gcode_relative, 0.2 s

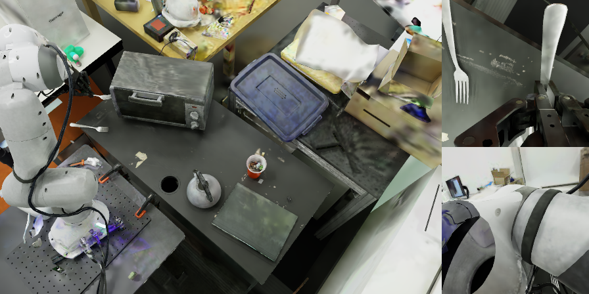R 360 416 89, 18 -31 -93, 86 52 -1, 8. Camera 58 -586 1299, 35 29 -89, 64 -77 0

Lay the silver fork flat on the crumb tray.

G91 G1 X-31.4 Y-20.0 Z14.7 A5.9 B2.8 C-3.9 S0.1
